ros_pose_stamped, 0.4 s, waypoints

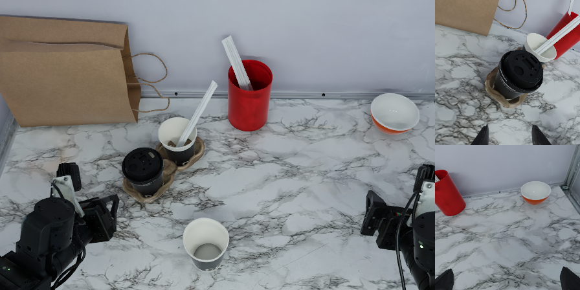R 336 -287 215, 91 -1 -41, -7 -99 -12, 94. L 356 240 153, 83 -24 -50, -3 -92 39, 40. Camera 2 0 864, 57 3 -82, 3 -100 -2
right_pose: {position: {x: 0.3364, y: -0.2868, z: 0.2147}, orientation: {x: -0.837, y: 0.060, z: -0.543, w: 0.032}}
right_gripper: {position: 0.0940}
left_pose: {position: {x: 0.3556, y: 0.2399, z: 0.1533}, orientation: {x: 0.863, y: 0.082, z: 0.465, w: 0.182}}
left_gripper: {position: 0.0401}

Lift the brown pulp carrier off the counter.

left_pose: {position: {x: 0.3797, y: 0.2446, z: 0.1052}, orientation: {x: 0.777, y: 0.237, z: 0.403, w: 0.421}}
left_gripper: {position: 0.0405}
